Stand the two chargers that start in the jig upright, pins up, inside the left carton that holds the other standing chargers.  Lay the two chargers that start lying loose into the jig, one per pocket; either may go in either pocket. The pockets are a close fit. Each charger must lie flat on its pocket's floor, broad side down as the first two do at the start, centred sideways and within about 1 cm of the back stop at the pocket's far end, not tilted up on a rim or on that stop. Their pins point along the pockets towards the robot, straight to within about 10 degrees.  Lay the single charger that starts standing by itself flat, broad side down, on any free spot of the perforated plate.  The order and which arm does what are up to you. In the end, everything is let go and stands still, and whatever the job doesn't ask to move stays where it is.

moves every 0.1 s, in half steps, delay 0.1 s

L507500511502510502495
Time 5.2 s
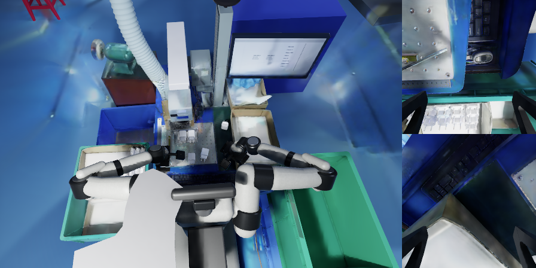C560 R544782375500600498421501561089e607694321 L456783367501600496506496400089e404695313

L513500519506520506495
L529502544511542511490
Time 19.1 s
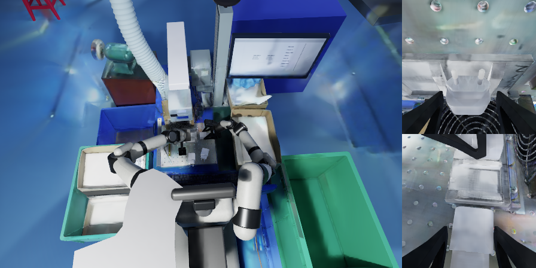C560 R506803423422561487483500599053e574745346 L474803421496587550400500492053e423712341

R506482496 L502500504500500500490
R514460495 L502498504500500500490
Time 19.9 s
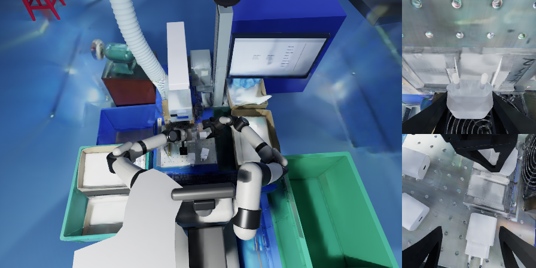C560 R508789416437577488465487593059e585736344 L476798420499587549400503493040e422710340

R504500450540466455500 L443448464500462470500
R502498450540466455500 L423462454497452462500
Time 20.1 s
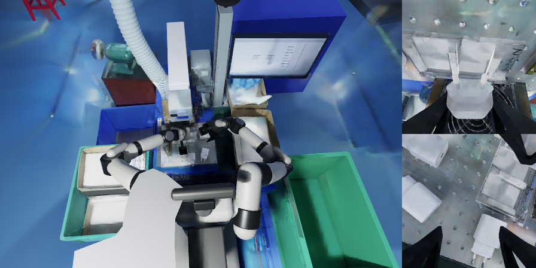C560 R507789410452587492450480584059e588731344 L474792417502587550402511485040e417706336

R502496452540466455500 L419470452497450460500
R502494452541466457500 L422470448497448456500
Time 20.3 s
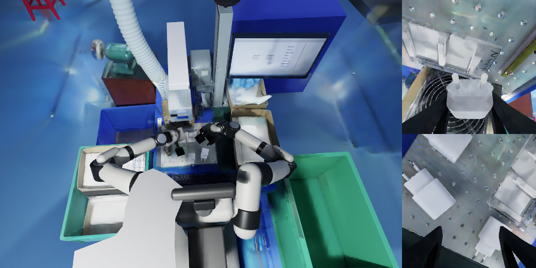C560 R507789405467594500436478574059e590727343 L467789412506587549408524469040e411703329

R502494450541464457500 L422468446497446454500
R502496450540464455500 L409474453497444454500
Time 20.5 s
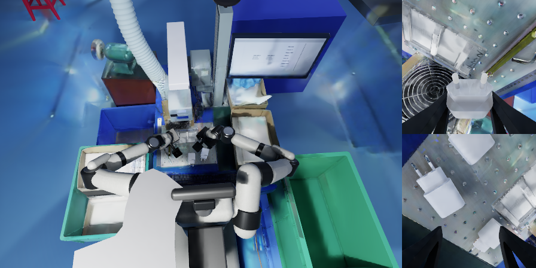C560 R506788400480597511424477561059e591723343 L461786407512586550420538454040e407699321

R500494452540466455500 L401480458497442454500
R495492456539466459500 L390496470497444456500
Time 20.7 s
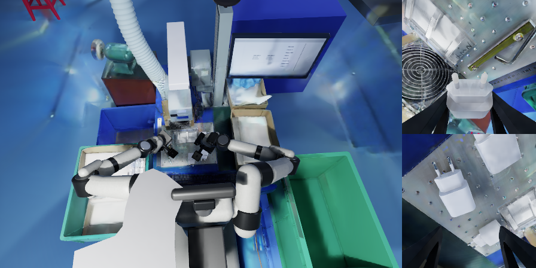C560 R507789395494597524413484547059e590721344 L453783403517584552438550440040e404696313

R491492455537466461500 L387508477497448458500
R496506476528476470500 L379516481497448456500
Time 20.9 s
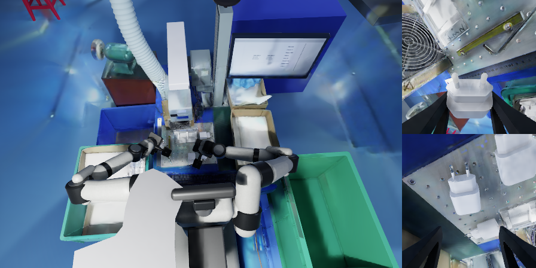C560 R506788390505593537406492533059e589719345 L443783400521581555459558430040e402693307

R498520494519486481500e477488518 L373520478497446454500
R505526510511496491500e481490515 L369520478497444454500
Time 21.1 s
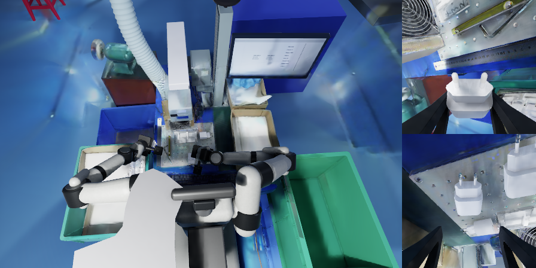C560 R506789387510589545403499524059e587718346 L431784399524578558482562424040e401692304

R505522514 L371518478496446452500
R497512510 L379516481497448454500
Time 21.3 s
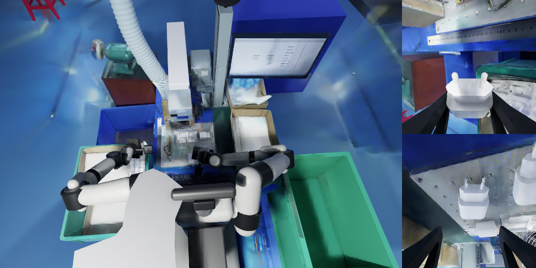C560 R507792388513587548403502523059e585717347 L419786397526574562508562422040e401692303

R498506502 L383516483497450458500
L385518483497448454500
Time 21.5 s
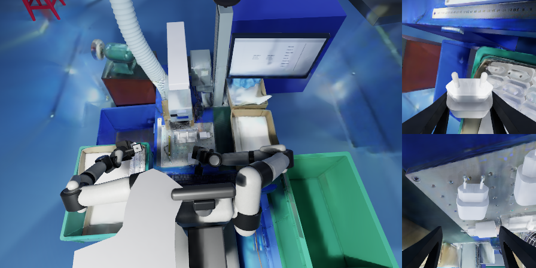C560 R507793389513587548403502523059e585717347 L406787396526570566532558425040e400694302

L381518483498446452500
L379522479496448452500
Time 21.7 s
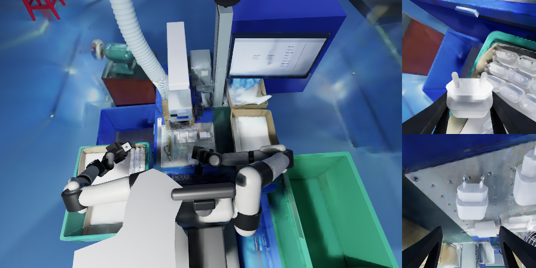C560 R507793389513587548403501523059e585717347 L394789395524566571555551434040e400696302

Re496488506 L383522479496450452500
Re496486506 L401534487497452454500
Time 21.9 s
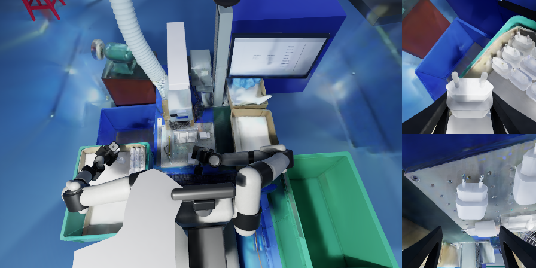C560 R507792389512586549403501523059e585717347 L381790393521563574574539446040e399699303

L419548490499454456500
L446582492499456454500
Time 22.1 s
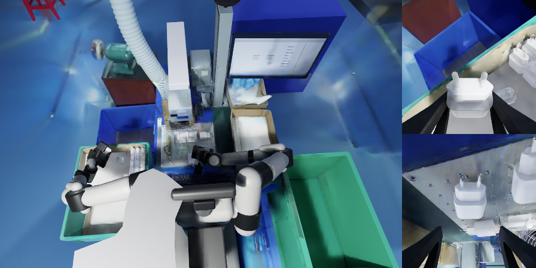C560 R506792389512586549403500523059e584716348 L370793391517561578588527460040e399704304

L458608493497456456500
L479610492497468466500
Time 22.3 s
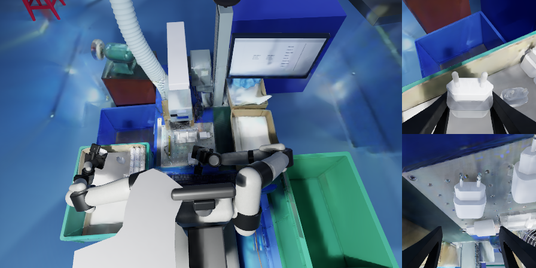C560 R506792390512586549403500523059e584716348 L363800391513558581596514475040e400712306

L496594496498482476500
L504560500499492488500
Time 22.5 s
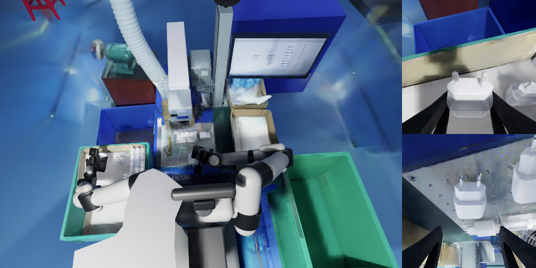C560 R506792389512586549403500523059e584716348 L360811390511558581599504484040e401721308

L504536502500498494500
Re496488504 L506516502
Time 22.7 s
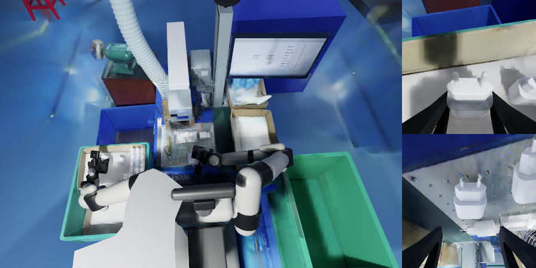C560 R506792389512586549403500523059e584716348 L361817390510557581599501487040e403727309

Re496488504
R500498504 L504502500
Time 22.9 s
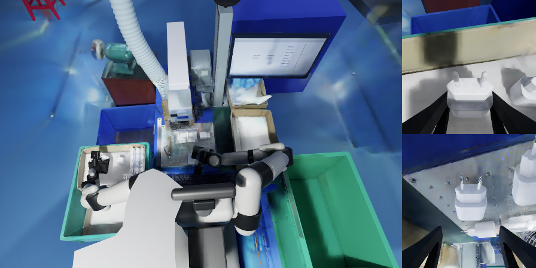C560 R507793389512587549403500523059e584715348 L360818390510557582599500487040e404728310

hold
hold
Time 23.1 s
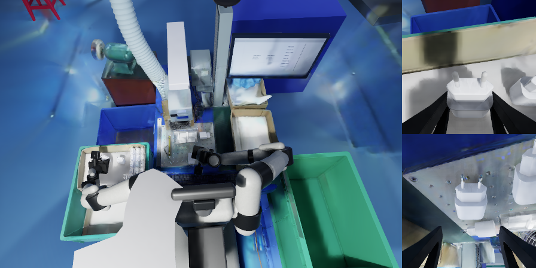C560 R507793389512586549403501523059e584714349 L360818390511557582599500487040e404729310

hold
hold
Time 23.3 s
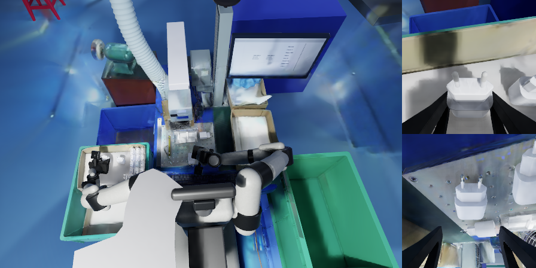C560 R507793389512586549403500523059e584714349 L361818390511557581599500487040e404729310

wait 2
R502506502 L500506500
R500514504 L500514502
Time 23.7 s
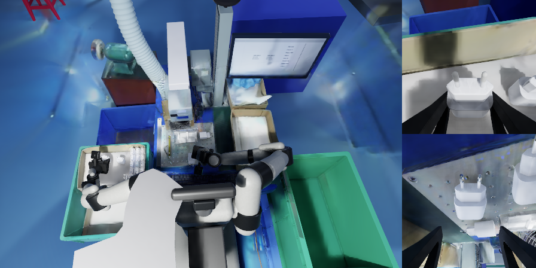C560 R506793390512586549403500523059e584715349 L361818390511557582599500487040e404729310

R503532510 L502526502
R501544512 L506534500
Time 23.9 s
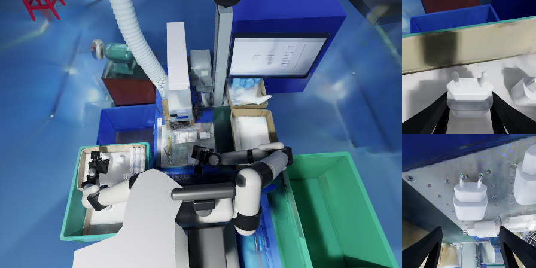C560 R507794391512586549403500523059e583715349 L360819391511557582599501487040e405731311

R503548512 L508530501
R501542512 L508522499
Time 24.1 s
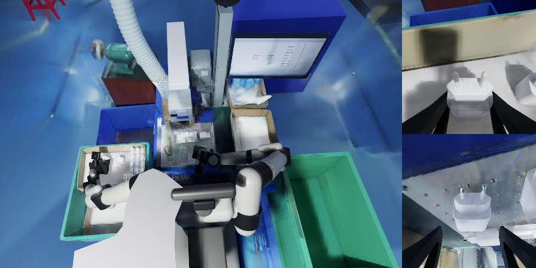C560 R508799392513587549403501524059e582717349 L360822391511557582599500487040e406734312

R499528512498496500495 L504508502498500500517
R499520508498496500495 L502500502500498500517
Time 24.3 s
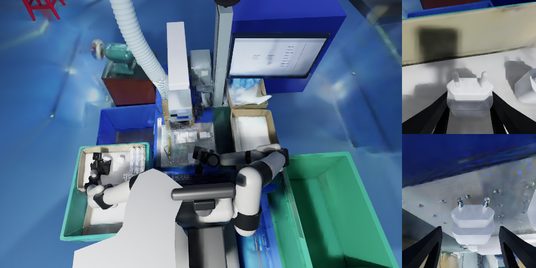C560 R508803393512587548403501524058e581719349 L361824391511557581599500487042e407735313

R498510502500498500490 L500488496500498500513
R498506498500498500490 L500476494
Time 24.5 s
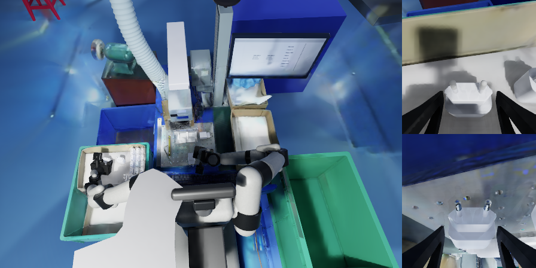C560 R508804395512587549403500523053e581720349 L362824391512557581599499486055e407735313

R498504496498498500490 L485438483
R500502498498498500490 L480412476
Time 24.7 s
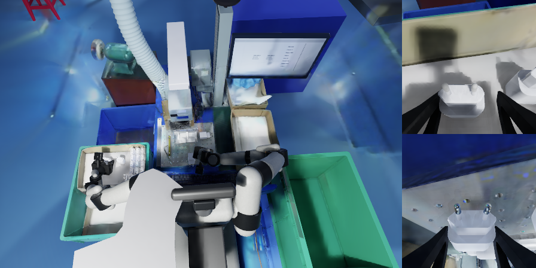C560 R508804395512587548403500523044e581720349 L363822390513557581599498486056e405731310

R498492500498498500490 L478380478
R494480506500496500490 L473362484504498506500
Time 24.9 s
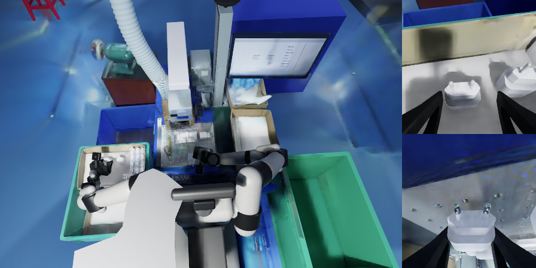C560 R508804395511587548403500523041e581720349 L363814387513558580599497486056e401722307

R482458521500492500495 L479386490
R471440536500488498495 L481420493
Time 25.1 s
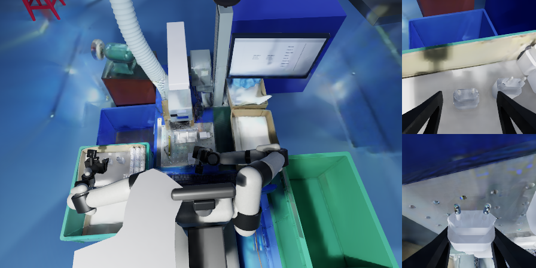C560 R507803395511587548402500521040e581719350 L362802386513558581599499485056e399711304

R451442567502478498495 L490464495
R430458581502468500505 L500492498
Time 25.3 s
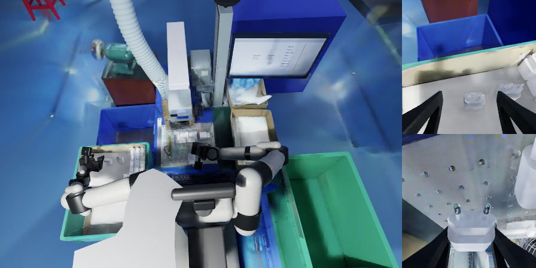C560 R503797400509587548401501516040e580716352 L360795385512557581599501485056e398705302

R427478587502468500500
R428486581500470500500
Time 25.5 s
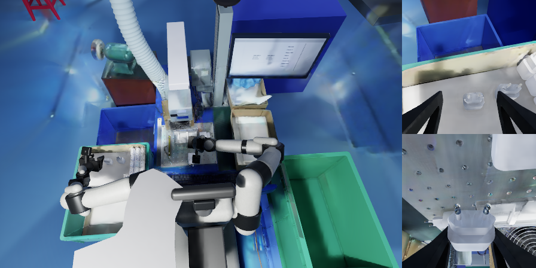C560 R497794409504587550400501506040e575715355 L360794385512557581599501485056e398704302

R445506558498478500500
R465522537500488502500
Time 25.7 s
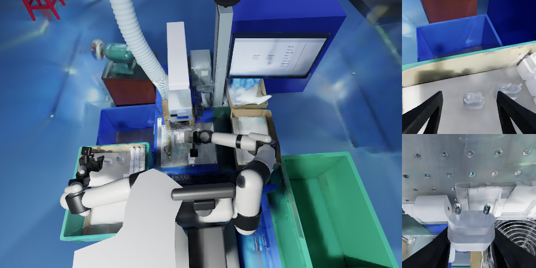C560 R491793417499587550400501497040e569715358 L360794385512557581599501485056e398704302

R483528517500494500500
R494526506
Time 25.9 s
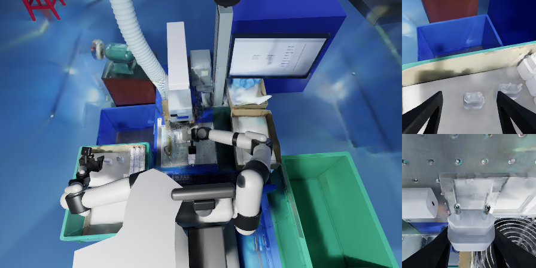C560 R488795421497587550400500494040e565717359 L360795385511557581599500486056e398704302

R496512500
R496502500
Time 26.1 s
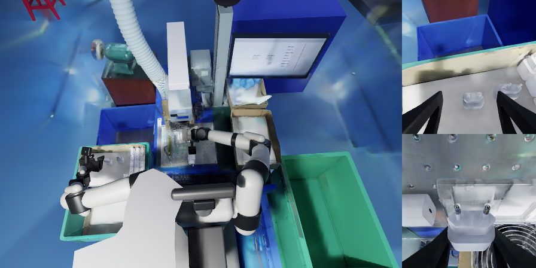C560 R488798421497587550400501494040e564718359 L360795385511557581599500486056e398704302

hold
hold
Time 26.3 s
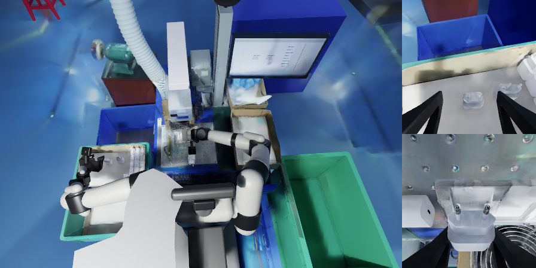C560 R488798421497587550400500494040e564718359 L360795385511557581599500486056e398704302

R498506502
R498510506
R499518508
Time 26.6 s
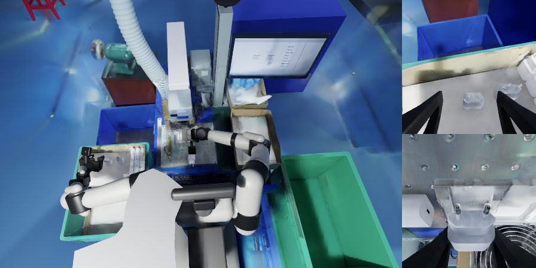C560 R488798422497587550400501493040e563718359 L360795385511557581599500486056e398704302

R499524510500500502500
R498520506
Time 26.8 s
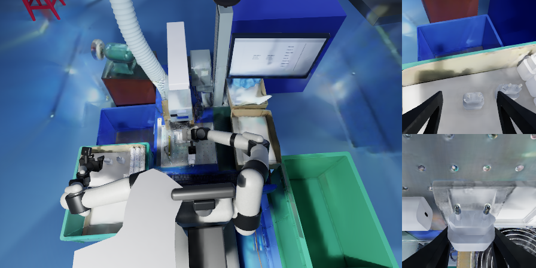C560 R488800423497587550400500493040e563719360 L360795385511557581599500486056e398704302

R498514502
R496504500500500500514
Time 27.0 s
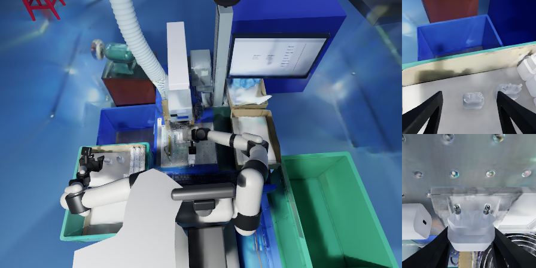C560 R488802423497587550400500494040e562720360 L360795385511557581599500486056e398704302

R498502500500500500514
R498500500500500500510
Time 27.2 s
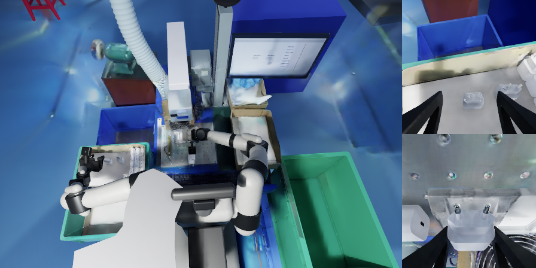C560 R488802423497587550400500493048e562721360 L360795385511557581599500486056e398704302

hold
hold
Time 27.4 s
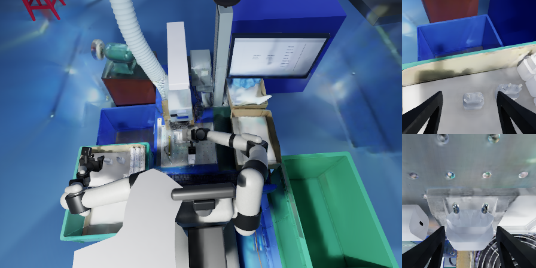C560 R487802423496587550400500493053e562721360 L360795385511557581599500486056e398704302

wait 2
R502494496
R505486492
R506468474
R511454465
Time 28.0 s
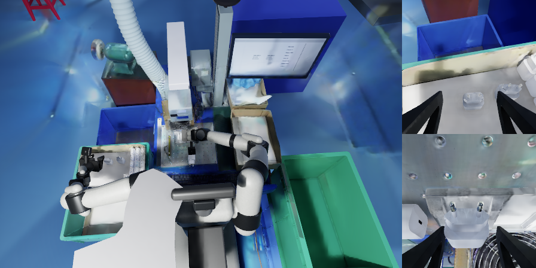C560 R487800422496587550400499493053e563720359 L360795385511557581599500486056e398704302

R509454434
R511464409500504498500
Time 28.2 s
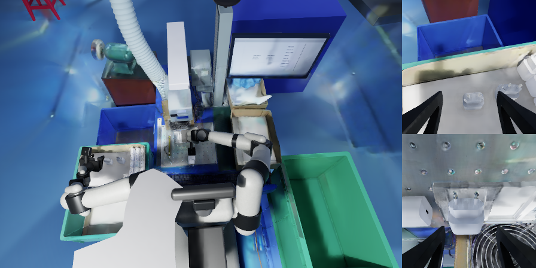C560 R487795418495586550400499493053e566718358 L360795385511557581599500486056e398704302

R509476376
R512478367
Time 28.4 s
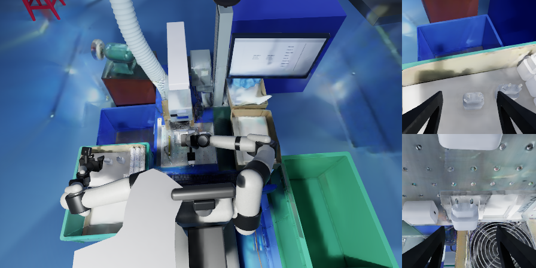C560 R487792406496587550400499493053e571716357 L360795385511557581599500486056e398704302

R512478373500504498500
R511482386
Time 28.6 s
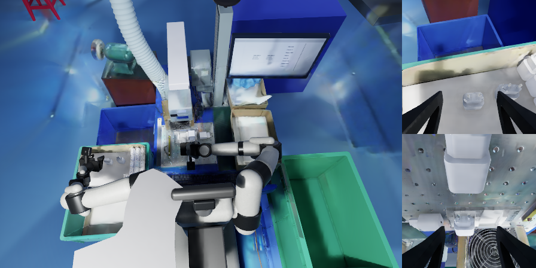C560 R487790392496587549400499494053e575715355 L360795385511557581599500486056e398704302

R507500432
R505518466
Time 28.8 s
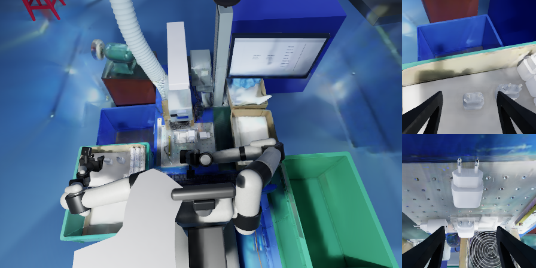C560 R488789382497587549400500494053e576715353 L360795385511557581599500486056e398704302

R508526499
R506524504
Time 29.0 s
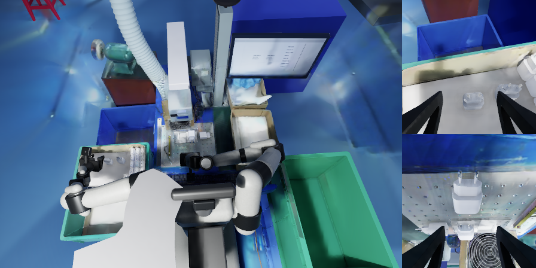C560 R488790380497587550400500495053e576716353 L360795385511557581599500486056e398704302

R502516502
R498506498
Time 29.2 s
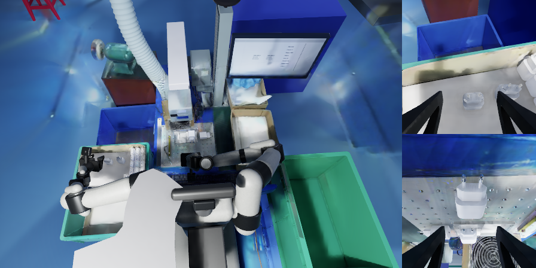C560 R489792381499587550400501496053e576717353 L360795385511557581599500486056e398704302

R496502496
R498502496
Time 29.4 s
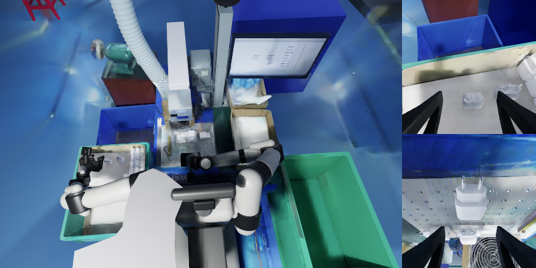C560 R489793381498587550400501496053e576717353 L360795385511557581599500486056e398704302

hold
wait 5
R500508502500502500500
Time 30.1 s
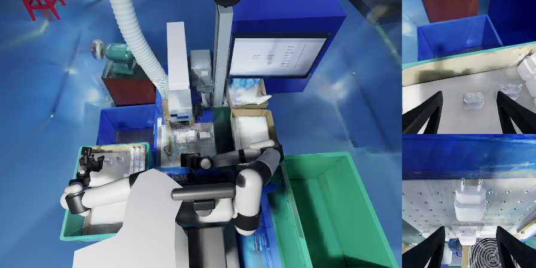C560 R489793381498587550400500496053e576717353 L360795385511557581599500486056e398704302

R500514506
R501530514500504500500
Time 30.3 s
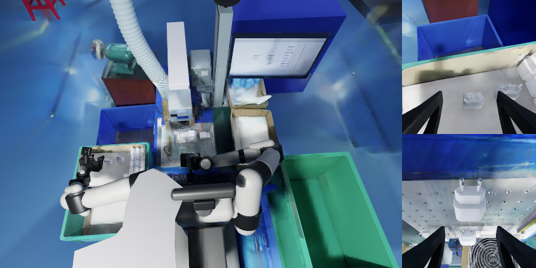C560 R489794381498587550400500496053e575718353 L360795385511557581599500486056e398704302

R500540520
R500542520
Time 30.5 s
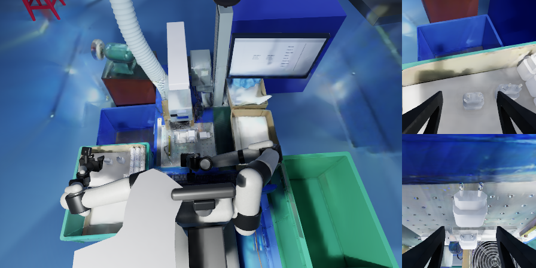C560 R489797383499587550400500497053e575719353 L360795385511557581599500486056e398704302

R497536520
R497526516500500500495
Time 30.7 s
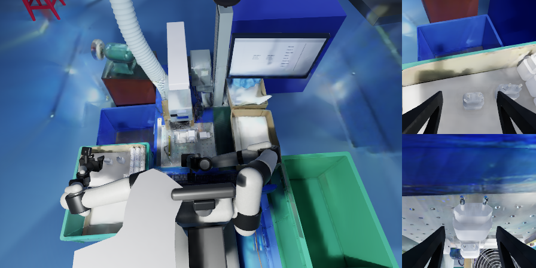C560 R489802384499587550400500498053e574722353 L360795385511557581599500486056e398704302

R497518514500500500495
R497506508500498500490
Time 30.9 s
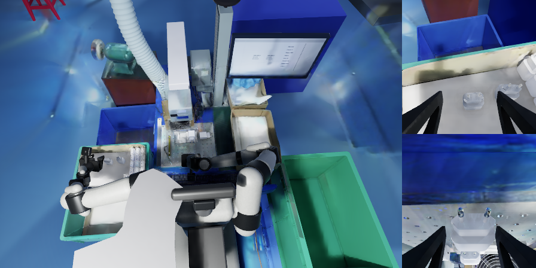C560 R489804385500587550400500498050e573723353 L360795385511557581599500486056e398704302

R498500504500498500490
R500498502500500500490
